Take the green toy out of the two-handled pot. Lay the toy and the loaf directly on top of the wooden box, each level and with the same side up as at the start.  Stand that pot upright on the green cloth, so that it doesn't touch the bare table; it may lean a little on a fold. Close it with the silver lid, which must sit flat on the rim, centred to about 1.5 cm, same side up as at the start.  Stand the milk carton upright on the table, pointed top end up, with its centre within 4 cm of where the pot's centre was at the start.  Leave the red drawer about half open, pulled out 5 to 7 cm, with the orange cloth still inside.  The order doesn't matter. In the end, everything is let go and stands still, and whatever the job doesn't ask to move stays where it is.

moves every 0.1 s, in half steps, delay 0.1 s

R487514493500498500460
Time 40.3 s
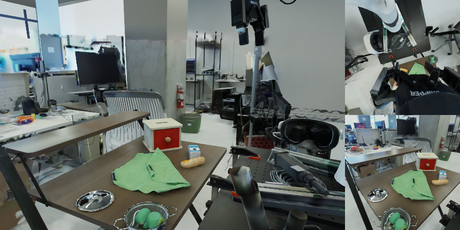C512 R553491402513599494431504428088e655417360

R476526488500498500460
R458544477500496500460
R444558469500494500460
R435566463498494499460
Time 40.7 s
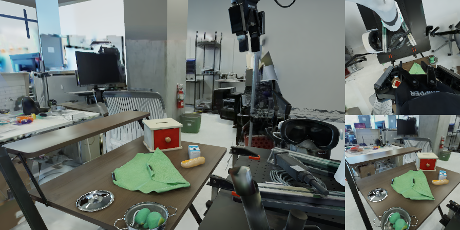C512 R551494400513599494433504426062e653416361

R434570460498496499467
R432570460498496501476
R431568462498496501485
R431568462498496501495
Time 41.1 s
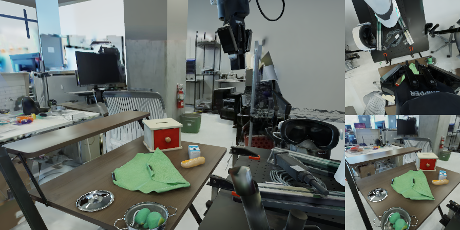C512 R543503396513599495436504424029e647413364

R432566460
R432566460498498499500
R432566460498496499500
R428564459496496501500
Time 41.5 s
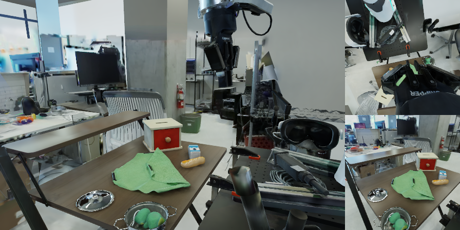C512 R534515391513599495439504421023e636409368

R426562458496496501500
R424562460
R422562459496498499500
R422564459496496499500
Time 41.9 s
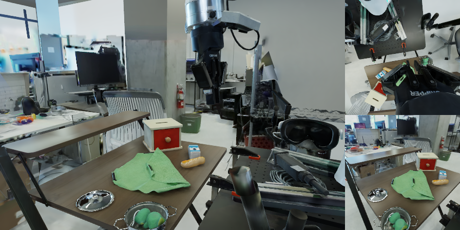C512 R526524386513599495442503419023e625408373

R421564461498496499500
R423566464500494500500
R422566465
R422566465500494500500
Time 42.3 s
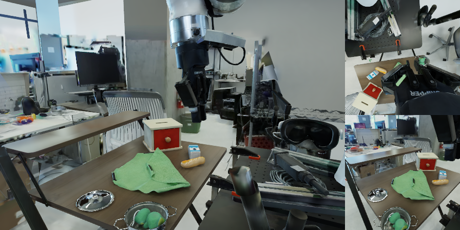C512 R517534380513599494444502417023e612408377

R422566465
R420566465500494500500
R420566465
R421566463500494500500
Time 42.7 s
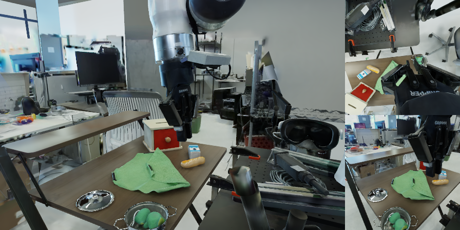C512 R508544375513599494448502415023e598411382

R421568463
R421568463499496502500
R421568463499496502500
R421568463499494502500
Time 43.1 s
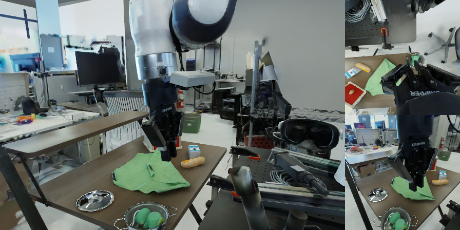C512 R499553370513599494451501413023e585417386

R420568465
R420570465500496500500
R424568468500496500500
R440552478
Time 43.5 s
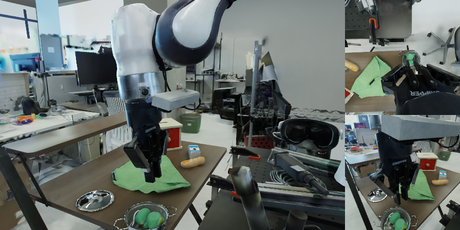C512 R490563364513599493454500411023e573424387

R448546478501498502500
R456540480
R460534479503498503500
R466530481
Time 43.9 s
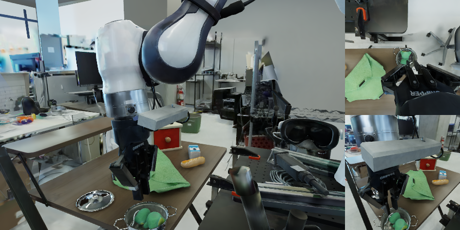C512 R485570360514599493456499410023e566431388

R470520488
R478516490
R481512493
R486512492
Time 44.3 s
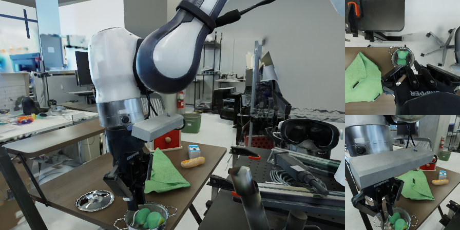C512 R483574357514599493457499410023e563434387

R488512491
R488512489
R488512489
R487510495
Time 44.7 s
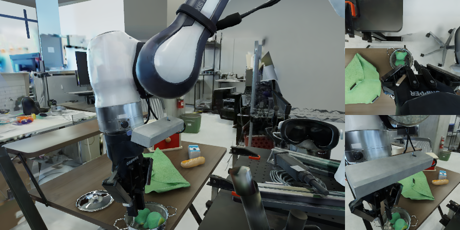C512 R483576355514599493457499410023e561435386

R486506498
R484502504
R486500507
R486500507
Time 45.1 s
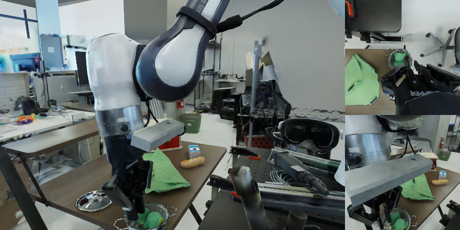C512 R483577354514599493457500410023e561436386

R489500503
R492500500
hold
hold
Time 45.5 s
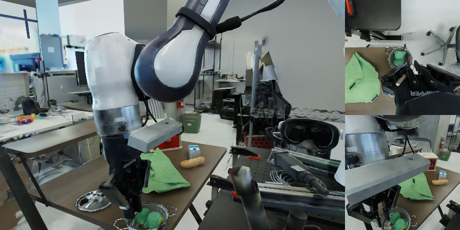C512 R481576355513599494457500410023e561436385

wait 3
R508506494496492493500
R516510486493486486500
R516524486491480479500
R514532485490476477500
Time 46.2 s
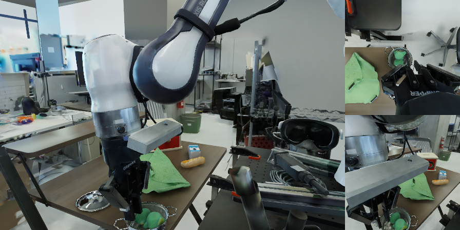C512 R482577355514599494457501410023e560436385

R507540487489482481500
R503544488491488487500
R503538490492492492500
R504528493493494494500
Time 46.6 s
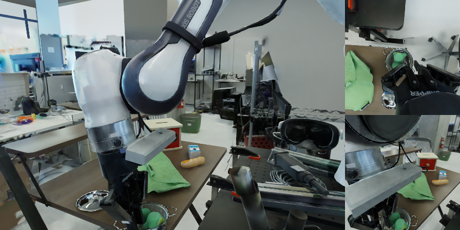C512 R483584353522597494464502407023e555443386

R503514495495494497500
R501502496495494497500
R501496498496494499476
R501494498496494499476
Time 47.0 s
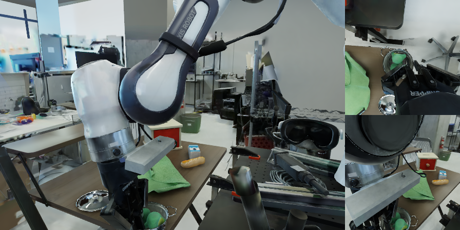C512 R483587353524597493464502407022e554445386

R502494499496494499479
R502494499497494497488
R504494499497494497493
R505496497497496497493
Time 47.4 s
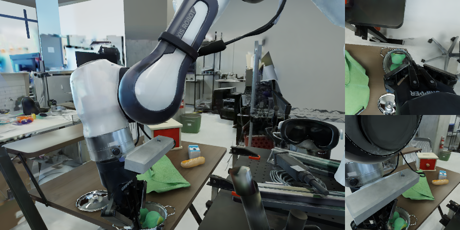C512 R483587353523597493465501406007e553445386

R505496497497498497493
R505496497
R503496497
R502498499
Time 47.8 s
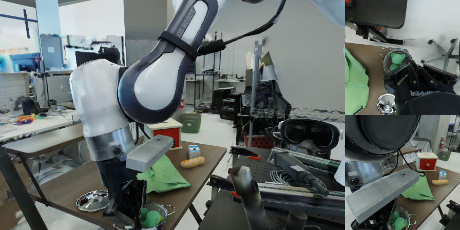C512 R483587353524597492468501405007e554445386

R501498498
R501478498
R501456498
R495442517
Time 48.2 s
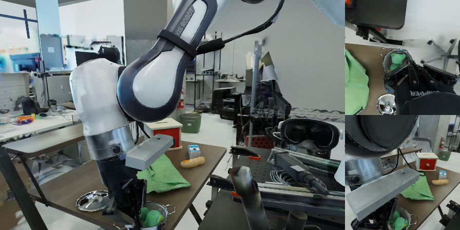C512 R483586353525596491467500406007e554445387

R492432539
R487440567
R485454583
R485470591
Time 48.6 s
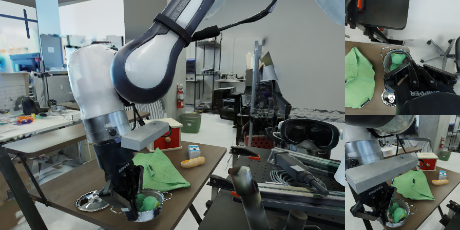C512 R481579358525596491467499406007e556442389

R484482593
R482488593
R480492592
R476494591
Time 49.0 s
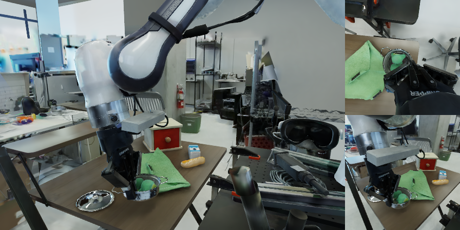C512 R478576371525596490467499406007e557442394

R475496589
R473500588
R473502590
R471504590
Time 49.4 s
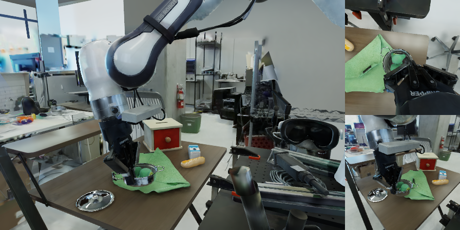C512 R476574383525596490467499406007e558442397

R470506591
R468506591
R468506591
R468508591
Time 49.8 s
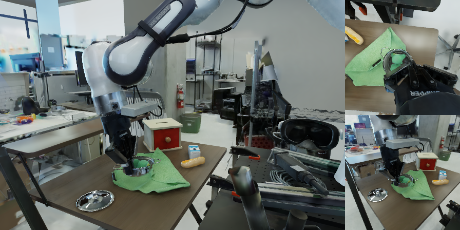C512 R472574397525596490467499406007e557445402

R469510587
R475510566
R477518556
R480522546
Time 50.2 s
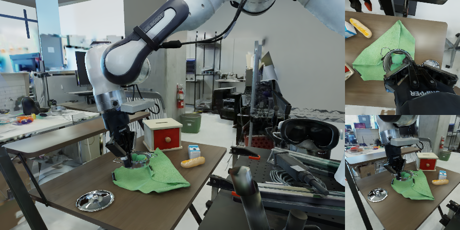C512 R469575409525596489467498406007e556449405

R480524544
R483522541
R485516533506500500493
R489518526506500500493
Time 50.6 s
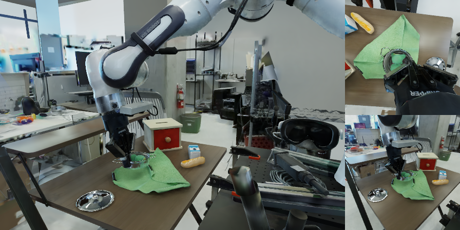C512 R467577415525596489466497406007e554454407

R491518518506498500493
R494522515506498500493
R495524513506498500493
R494524515508498500493
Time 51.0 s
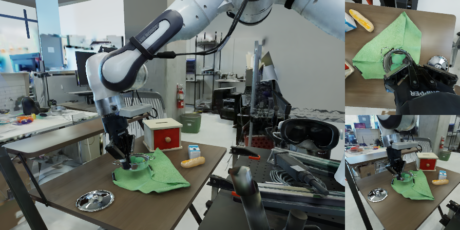C512 R467580416525596488466497406007e553456408

R494522515508498502493
R492516514508498502493
R492510514508498502493
R490506516510498503493
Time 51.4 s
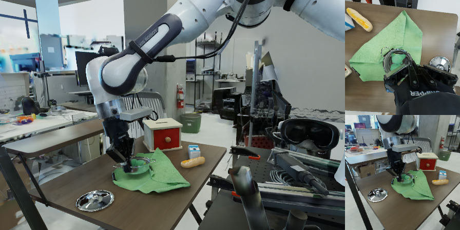C512 R467582416526596487466497406007e553457408

R490504516510498503493
R490504514510498503493
R492506514510496503493
R493506513508498502493
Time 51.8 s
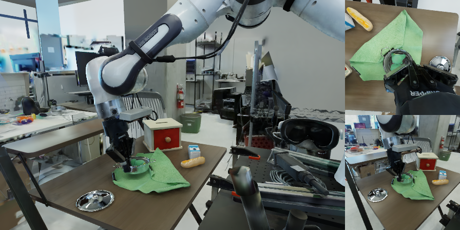C512 R467582416526596488466498406007e553458408

R492506508505498503493
R495504503
R498502501
hold
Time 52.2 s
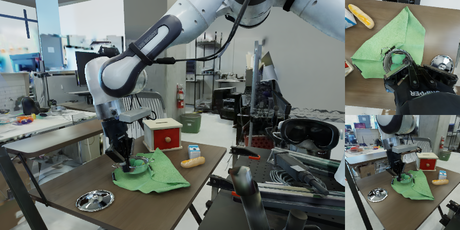C512 R466583417525596491467500406007e552458407

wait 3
R502506499
R500512500
R500514500
R500516500
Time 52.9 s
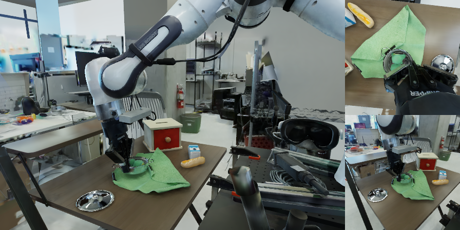C512 R466583418524597491467500406007e552458407

R498510499500500500519
R498506499500500500519
R498504499500500500518
R498504499500502500509
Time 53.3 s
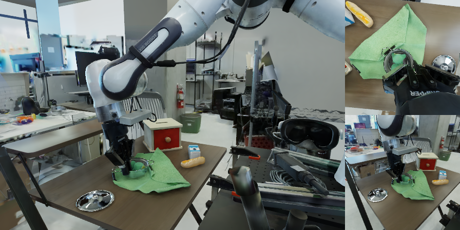C512 R466584418525597491467500406020e552459407

R498504499
R498502499
hold
hold
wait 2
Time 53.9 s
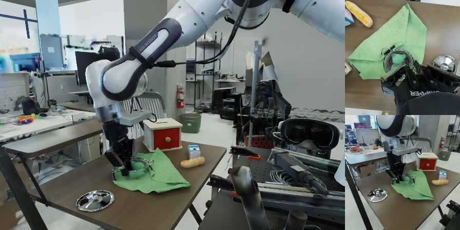C512 R466585418524597491467500406026e552459408

hold
hold
R498484499
R498466499
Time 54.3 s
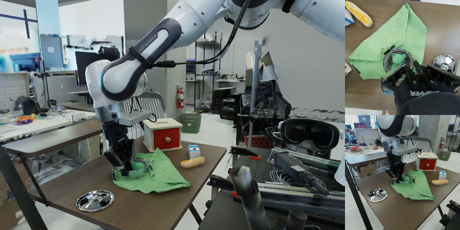C512 R465585418524597491466500406026e552459407

R501444502503504505500
R507426504504508509500
R517424521508514517500
R531430533509518521500
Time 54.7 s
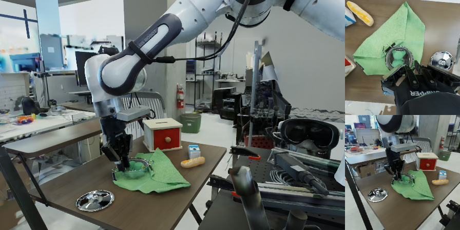C512 R462580419520598493464500407026e553456407

R541450531508516517500
R551470534507516514524
R550486529505514512524
R545494524505514512521
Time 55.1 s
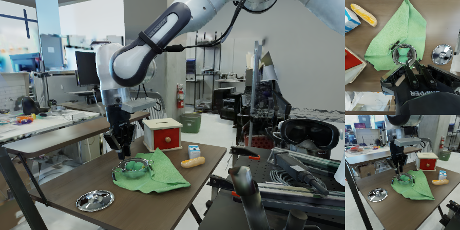C512 R463574425510599496457501410032e558448408

R542496521503512511512
R536492511502508509500
R532494504502506507500
R529496499501504504500
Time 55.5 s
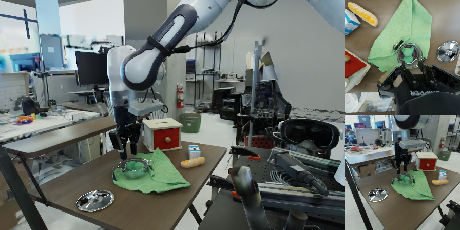C512 R465576429504600498452501412049e560445409

R526502496503504505500
R525504498503504505500
R525504498503504505500
R525500498
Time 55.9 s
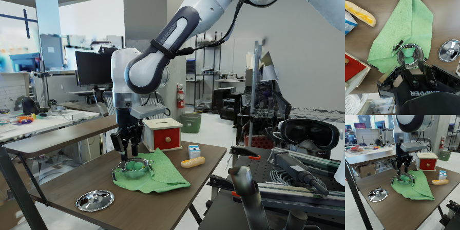C512 R465577429501600499450500413049e560445409

R523494498
R521490497
R521488499
R521488499
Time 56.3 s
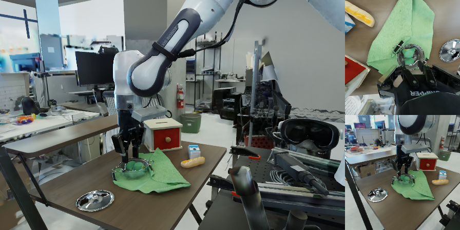C512 R466579429500600499449499414049e560445409

R519488499
R515490500
R509494498
R504498499
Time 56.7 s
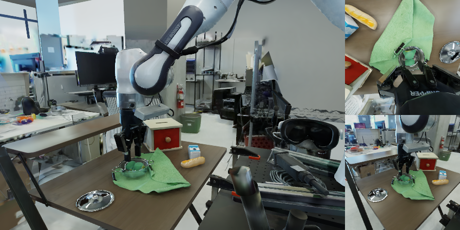C512 R468577429500600500449500414049e562443408

hold
R498504501
R496504501
R496502501
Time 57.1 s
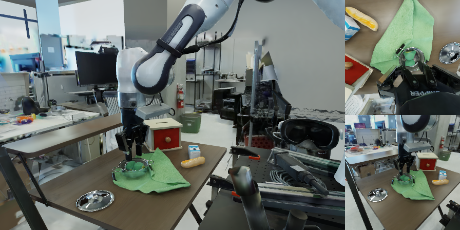C512 R469577429500600500449500414049e562442408

R496502501
R496502501
R496502501
R496502501
R496502501
R494514500500498500500
R492524498500496500500
R492532498
R492536498
R492538500
R491536502
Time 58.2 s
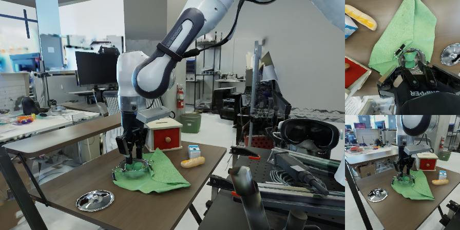C512 R469580429500600500450500413049e561443408

R491534502
R489532503
R489530501
R489530501
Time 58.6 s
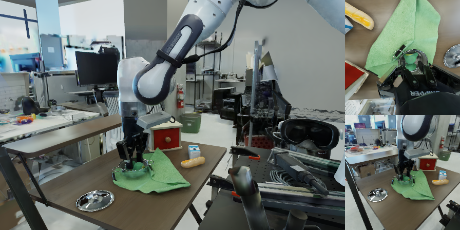C512 R469584429500600500450500413049e560446409

R491522502
R491516502
R491510502
R491506502
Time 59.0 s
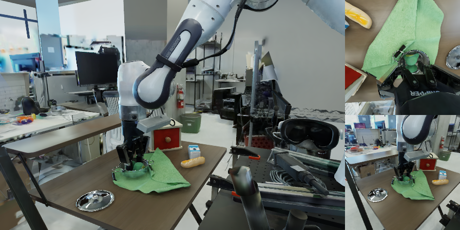C512 R469587429500600500450500413049e559447410

R491504502500498500460
R494506500500498500460
R496506501501498498460
R498504499501498498462
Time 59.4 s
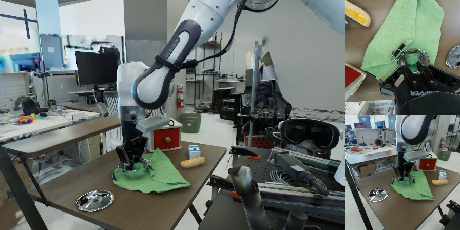C512 R468587429500600500450500413032e558448409

R500502500501498498472
R502500501499498498473
R504500501499498498473
R506498502499498498473
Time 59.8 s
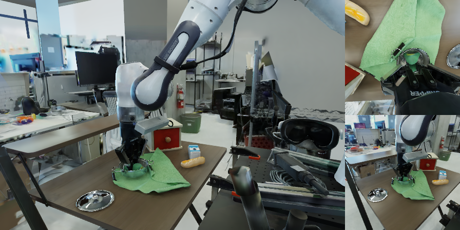C512 R467588429500600500450500413027e558449409

R506498500
R504498499
R504498499
hold
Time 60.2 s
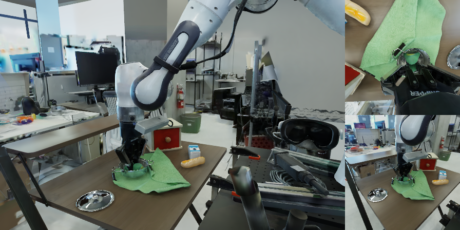C512 R468588429501600500451501413027e558449409

R502476499
R502454501
R503426505
R506404510
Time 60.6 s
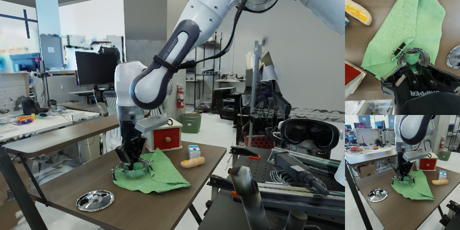C512 R468586430501600501452501412027e558448409

R513404530
R521412545
R530428559
R532442566
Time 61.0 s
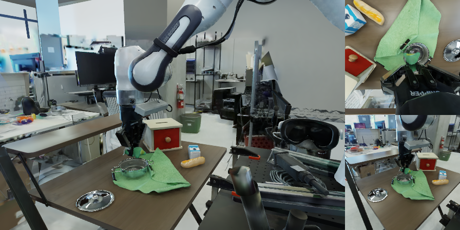C512 R467575435501600502452502412027e562443409

R532452568495502503490
R528456567495502503490
R526456567495494503490
R522454568495486503490
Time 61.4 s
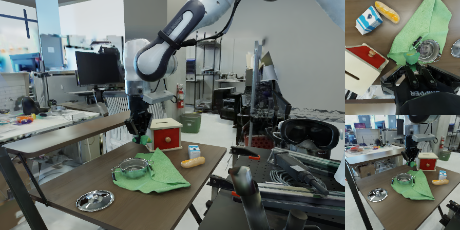C512 R472568450501600502452502412027e567440413

R519452569495476503490
R517452569495470503490
R517454569495466503490
R517454570495464503490
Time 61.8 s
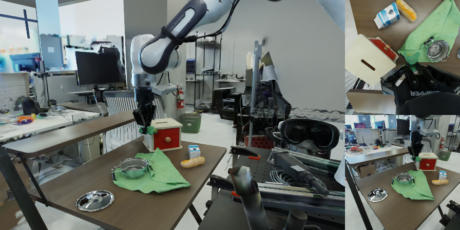C512 R476563463501600502463502407027e570439417

R517456570496464501490
R514456572496462501490
R512456573495462503490
R510460575495462503490
